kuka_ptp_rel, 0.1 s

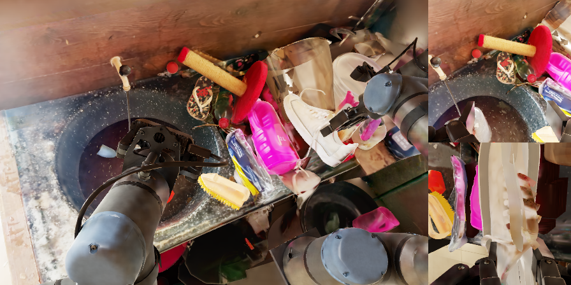R joints -114 -75 -126 -76 114 -26, 285 -454 354, 6 42 -91, 1 -91 -42, 34. L joints -101 -61 -145 -12 66 17, 348 -13 466, 63 -54 -56, -65 -76 0, 77. Camera 105 131 982, 35 -37 -86, -42 -88 21

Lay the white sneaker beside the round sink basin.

R: PTP_REL {A1 1.51, A2 2.11, A3 -0.66, A4 0.53, A5 -1.94, A6 2.90}
R: GRIP(0.0)
L: GRIP(77.6)
